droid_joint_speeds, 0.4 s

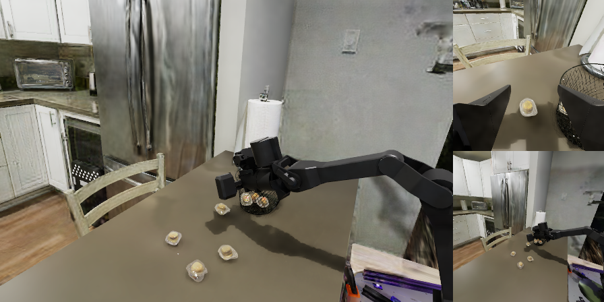R joints -6 112 85 1 18 6, 564 -116 135, 82 -40 -40, -43 -90 4, 64. Camera 249 542 496, 43 -83 -35, -88 -48 6

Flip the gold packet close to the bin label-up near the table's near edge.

[0.17, -0.15, -0.46, 0.53, 0.20, 0.00, 0.25]
